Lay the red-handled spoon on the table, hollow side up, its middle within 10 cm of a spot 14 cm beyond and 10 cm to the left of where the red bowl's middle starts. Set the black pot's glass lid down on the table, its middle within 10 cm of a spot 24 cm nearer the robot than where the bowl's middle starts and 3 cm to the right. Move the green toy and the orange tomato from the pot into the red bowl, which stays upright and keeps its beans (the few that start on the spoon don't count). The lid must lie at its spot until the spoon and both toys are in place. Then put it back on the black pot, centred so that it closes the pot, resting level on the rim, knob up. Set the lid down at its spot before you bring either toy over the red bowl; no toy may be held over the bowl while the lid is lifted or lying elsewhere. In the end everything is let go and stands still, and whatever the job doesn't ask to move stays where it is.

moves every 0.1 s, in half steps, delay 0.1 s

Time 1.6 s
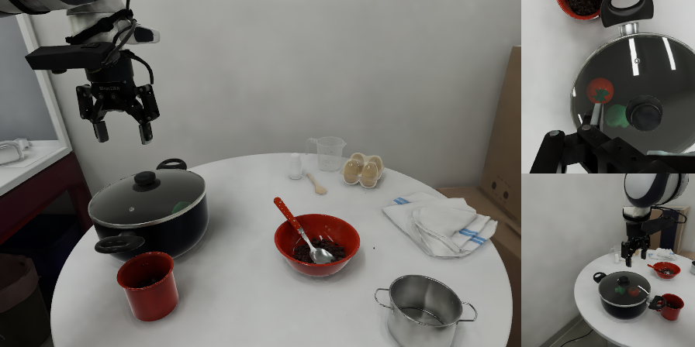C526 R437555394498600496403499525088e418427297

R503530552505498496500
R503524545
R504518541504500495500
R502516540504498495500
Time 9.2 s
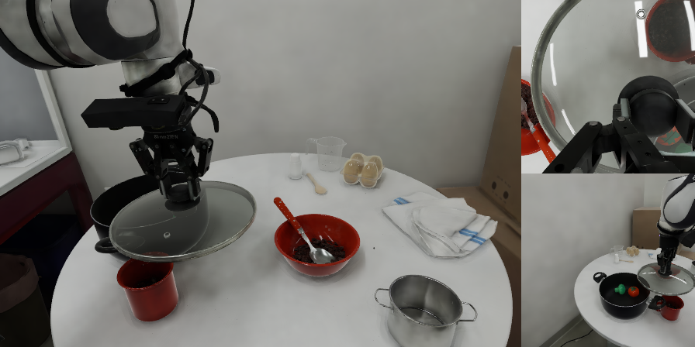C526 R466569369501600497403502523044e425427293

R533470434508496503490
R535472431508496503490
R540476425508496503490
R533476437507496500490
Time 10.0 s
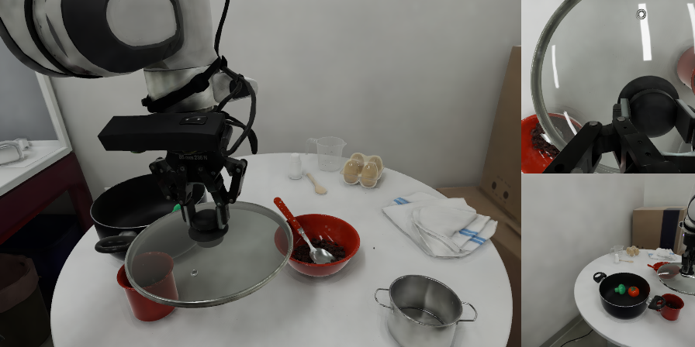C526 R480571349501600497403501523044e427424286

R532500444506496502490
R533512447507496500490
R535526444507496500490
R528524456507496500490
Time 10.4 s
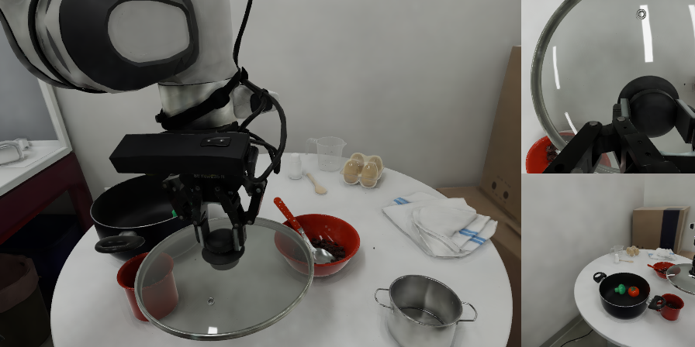C526 R486573340500600497403501522044e429425285

R526540462506498502490
R526552469506498502490
R529564469506496502490
R524554475504496501490
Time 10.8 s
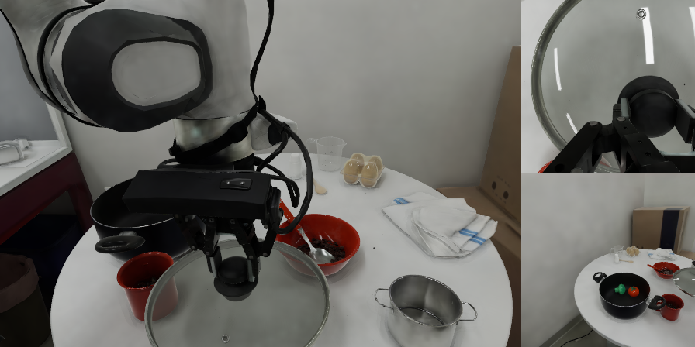C526 R490581333500600498403501523044e434427286

R525558477
R526558482
R530556487506498499490
R528544493506498499490
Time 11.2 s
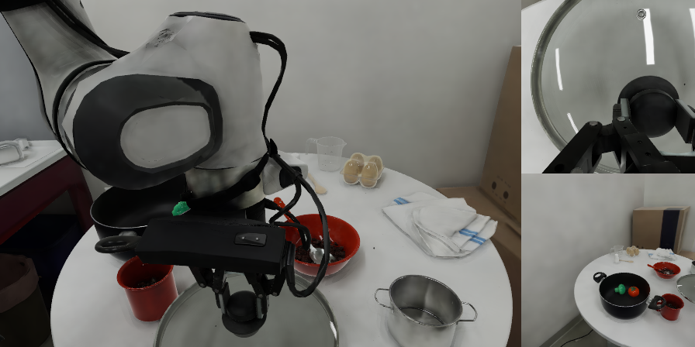C526 R492591327500600498402500522044e441432291

R523538500506498499490
R518532506506498499490
R516526509506498499490
R513522513506498502490
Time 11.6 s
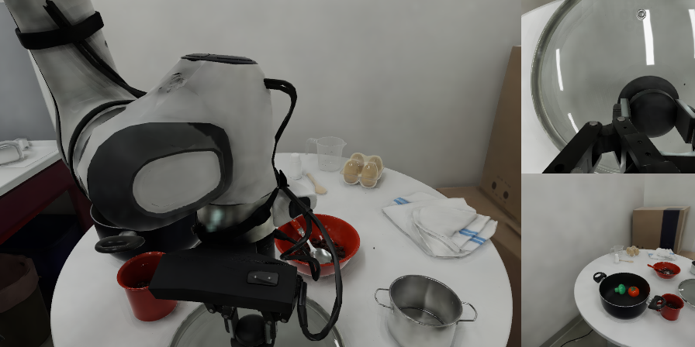C526 R494598325500600497403501522044e447437294

R512512511506498502490
R512508511507498500490
R512504511506498499490
R510506513506498499490
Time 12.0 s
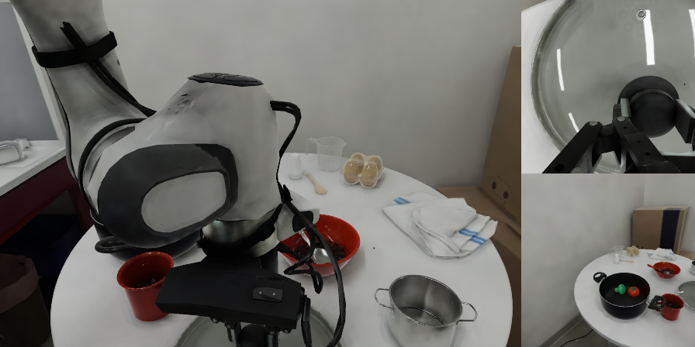C526 R495602325500600498403500522044e450440295

R507508513506496499490
R507508513506496499490
R506504512
R504500511
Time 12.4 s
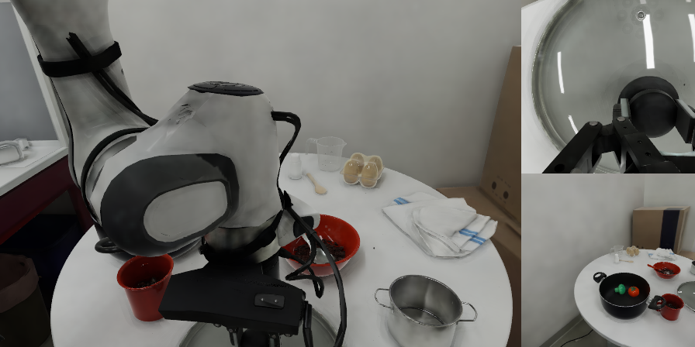C526 R495604325500600498402501522044e451441296

R504500511
R504500511
R506500509
R502500507
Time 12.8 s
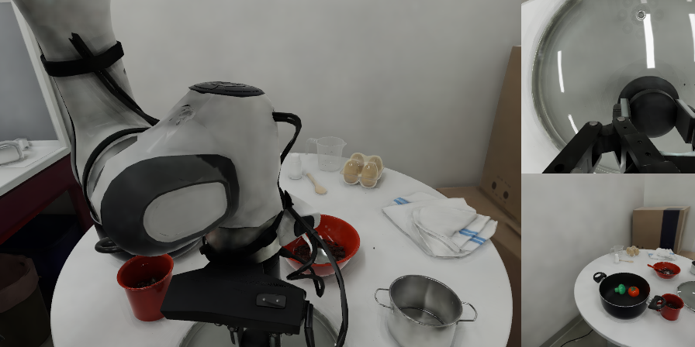C526 R495604326500600499402501521044e452441296

hold
hold
hold
hold
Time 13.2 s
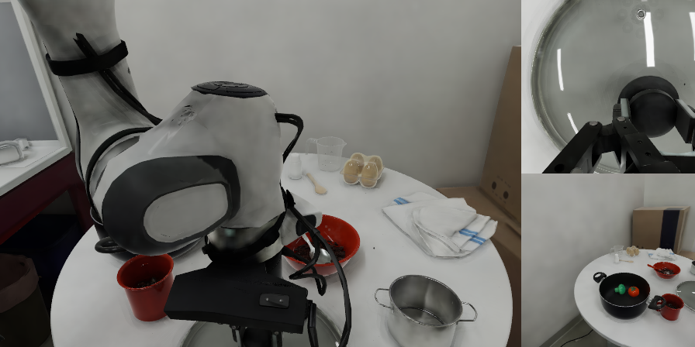C526 R496604326500600500402500521044e452442296

R498500499499500502522
R498498499499500502522
R498498499499502502522
R498498499499502502515
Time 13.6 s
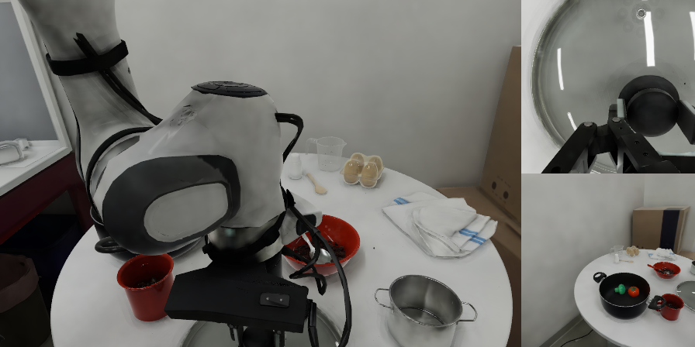C526 R496604327500600500402500521055e452442296

R498470496503494502505
R497442498506486502500
R500404510512472504500
R499372517515462507500
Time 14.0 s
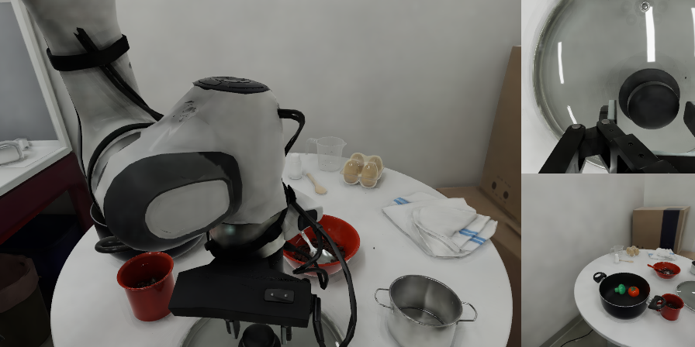C526 R497602328500600503401500517065e452440293

R500378536515458507500
R502394547514458505500
R497424550512464504500
R499454567509466504494
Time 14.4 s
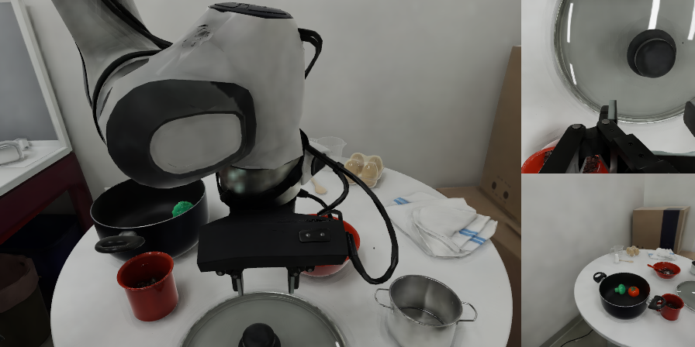C526 R499587336497599512400497497065e448433283

R505476576509468504494
R511488584510470507495
R510498566507476508500
R515504569507478508500
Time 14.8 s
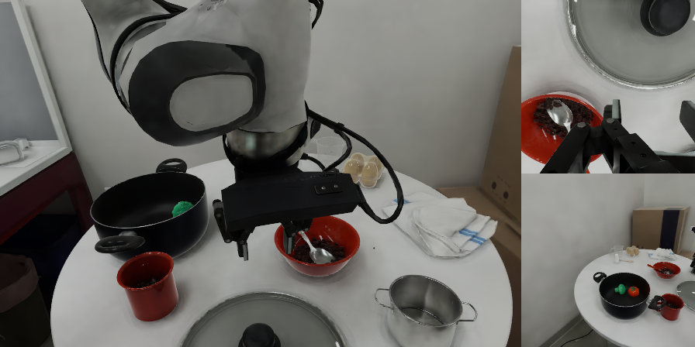C526 R500581347494598517402498481059e448433283

R517506576508476506500
R519506587510472507500
R515506572507478508500
R517506573507478508500
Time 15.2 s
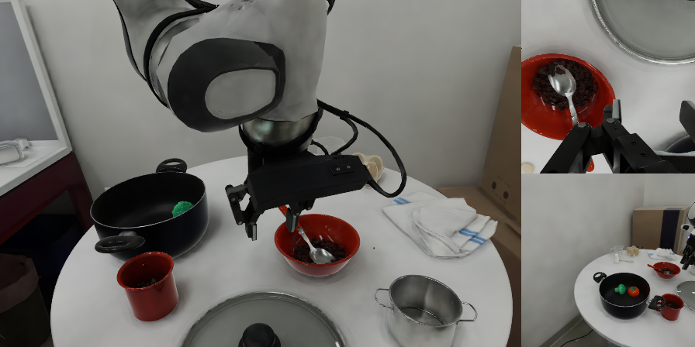C526 R502580359491597521405498469058e452436285

R520506576508476506500
R522504587508472506500
R517506571506476505500
R520508573506476505494
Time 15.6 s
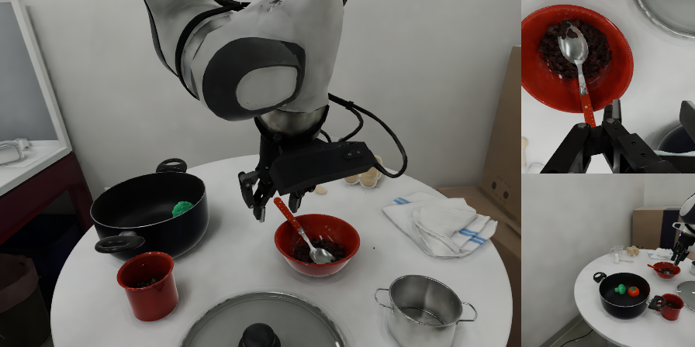C526 R505580371487596525409498459058e457441287

R520510573506474505494
R519508575505472504500
R518510569505474504500
R514512548500482503500
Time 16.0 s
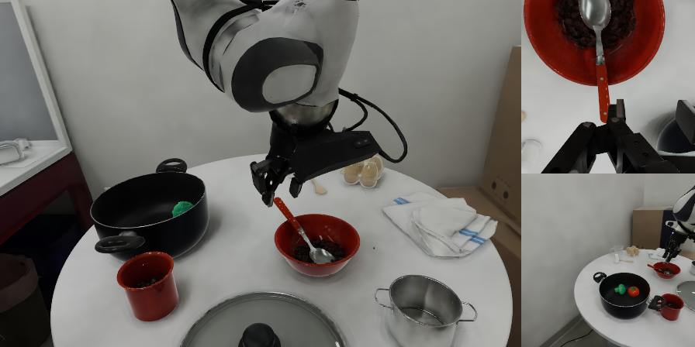C526 R507579382482594529414499449052e462447289

R511514538499484502500
R509512532497484500500
R507510530497484500500
R505510529497486500500
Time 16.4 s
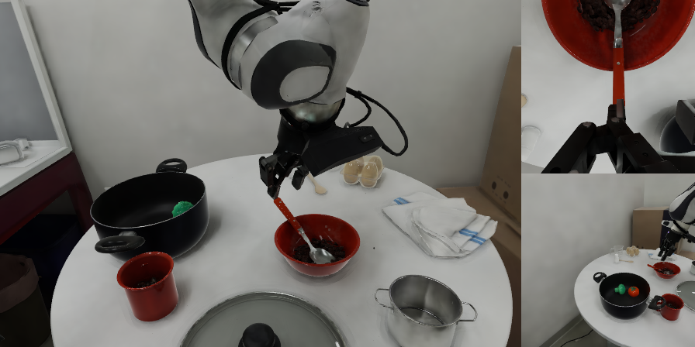C526 R509579388479593531417500444052e465451291

R505510524497488500500
R504512521496488499500
R502512517496488499500
R502512517496488499500
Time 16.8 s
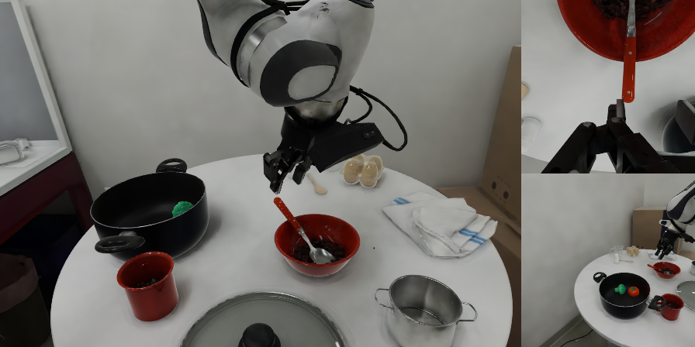C526 R510579392477592532419501441052e466454292

R502510514496490499500
R501510508493492500500
R500512503493492500500
R498512499491494498500
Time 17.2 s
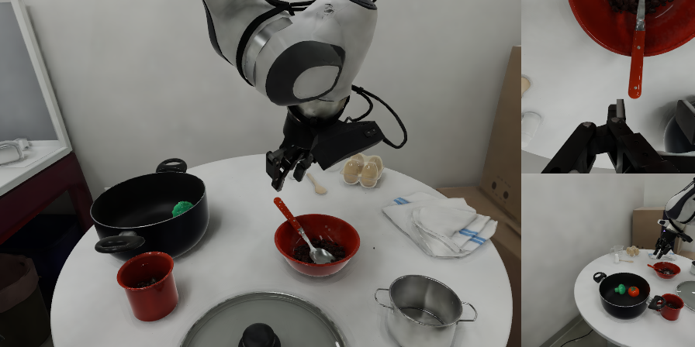C526 R511579395476591533421501439052e467456293

R497512498491494498500
R495512496491494498500
R496510495491494498500
R498510496494496498500
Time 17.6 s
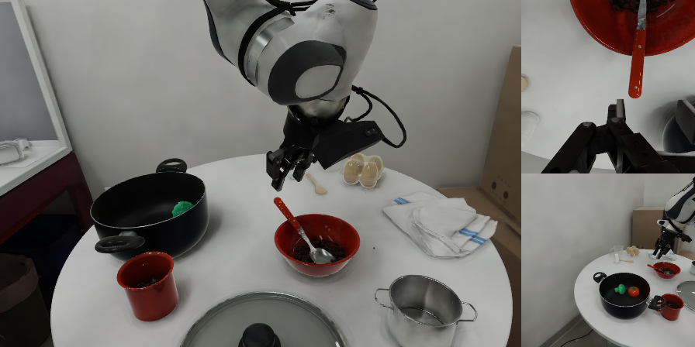C526 R510579395476592532422501438052e467457294

R501508496
R501504496
R502502497
hold
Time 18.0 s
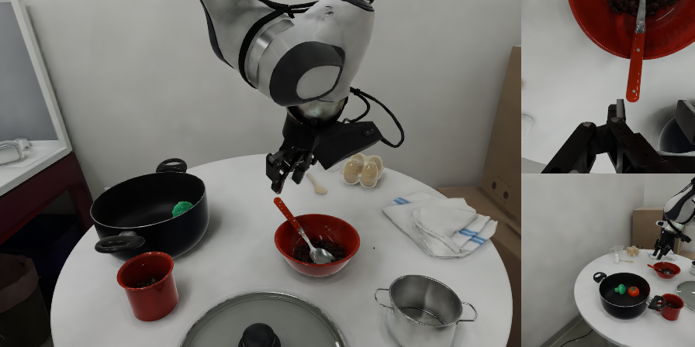C526 R510580395476592529423500436052e467457294

hold
hold
R494522508500504500500
R492542517
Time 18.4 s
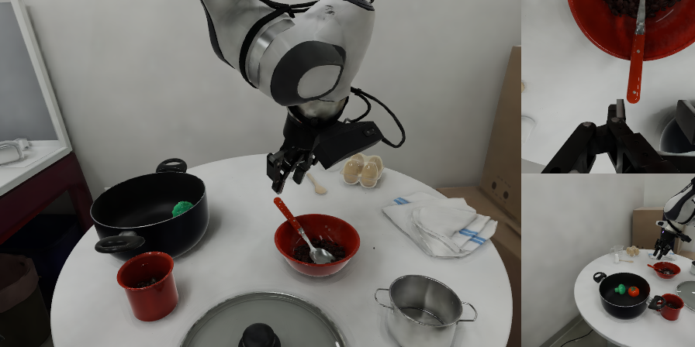C526 R510580395476593529423500437052e467457295

R492542517
R495550524501504498493
R501548526502506497493
R504546528504508495495
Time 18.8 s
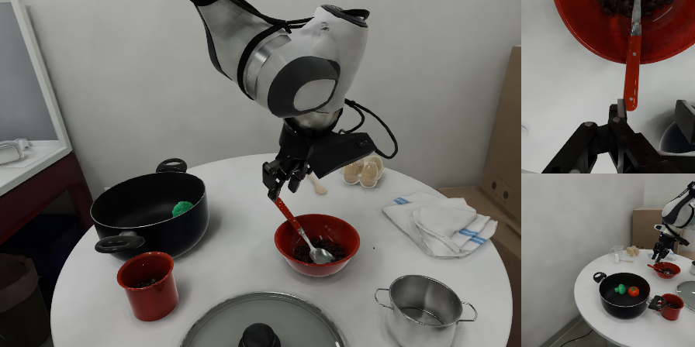C526 R508586396475593527422497437047e468460297

R505542526505506496500
R506534522505506496500
R507528520505506496500
R509522517504504495500
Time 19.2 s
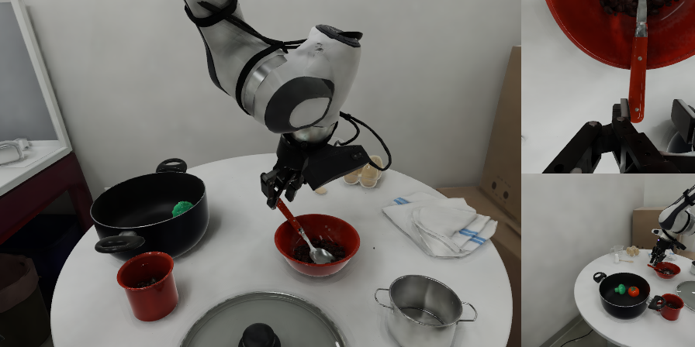C526 R507592398475593528421497439045e469464299

R509520517504504495500
R507520518504504495500
R507520518505504494500
R508518516505504494500
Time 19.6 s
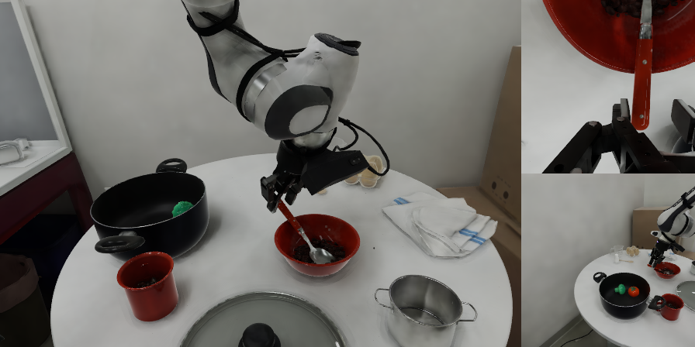C526 R507594399475593528420497439045e469466301

R507514513505504496500
R509508512505504496500
R510504510505504496500
R508502509505504496500
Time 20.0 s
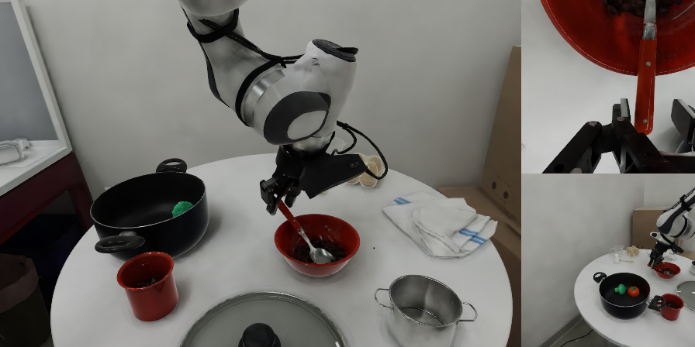C526 R507596400475593528420497440045e470468302

R508502509504502495460
R505502506504502495460
R502502504502502497460
R499502502501500498468
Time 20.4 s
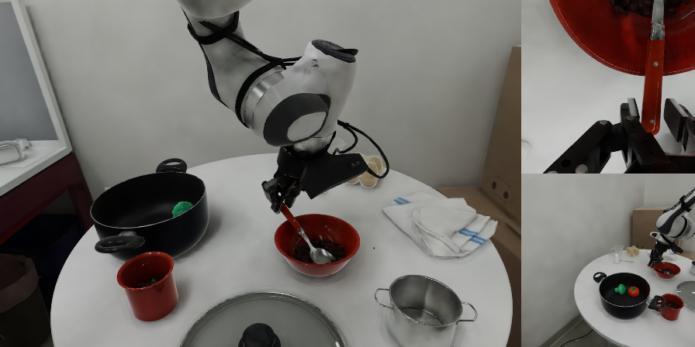C526 R508596401477593530419499441027e470468302

R497500498500500500477
R495500496500500500483
R495500496500500500483
R495500496500500500483
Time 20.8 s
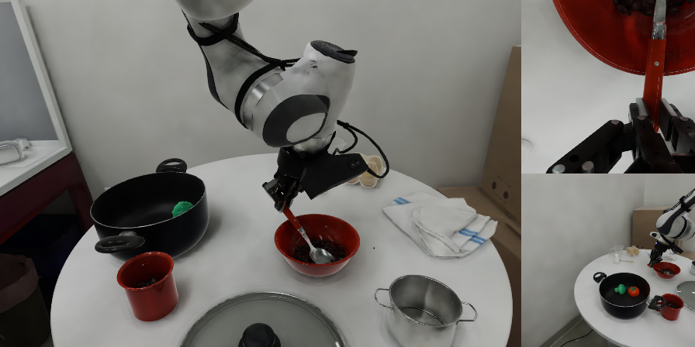C526 R508596401478593530419500441016e470468302

R495500496
R495500496
R495500496
R495500496
R496500495
R496498495
R496498495
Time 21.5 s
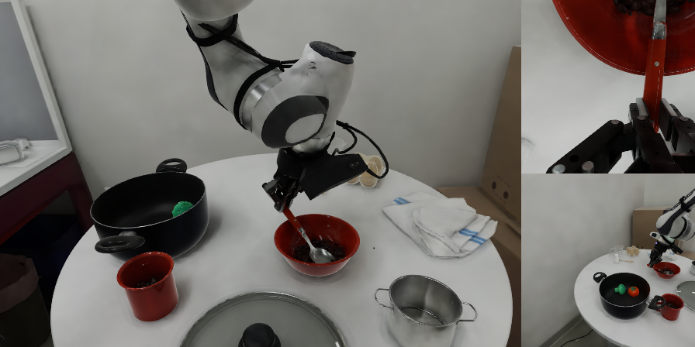C526 R508597401478593531419500441016e470468302

R496498495
R498498496
R498498496
hold
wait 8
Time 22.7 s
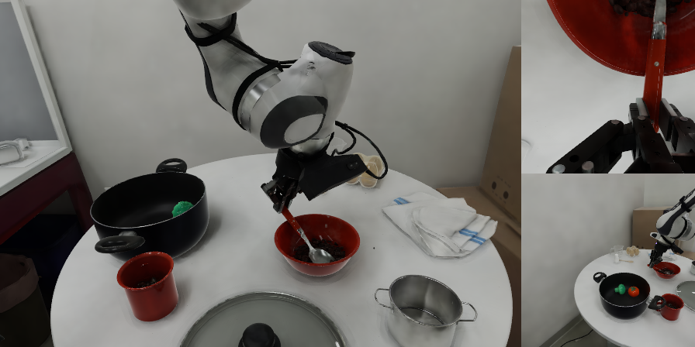C526 R508597401478593530419500441016e469468302

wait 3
R497476508495490494490
R492456514488480486490
R489442524483470477490
R486436535477464470490
R489454547475462466490
